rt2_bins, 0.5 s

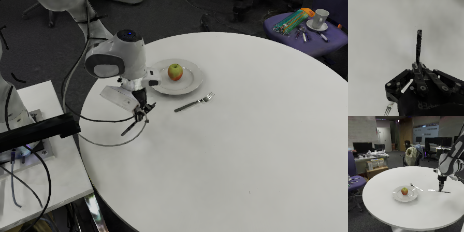R 394 -122 75, -1 0 -100, -46 89 0, 9. Camera 171 -817 852, 32 60 -73, 88 -47 0

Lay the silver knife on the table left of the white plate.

0 160 181 141 127 129 111 255
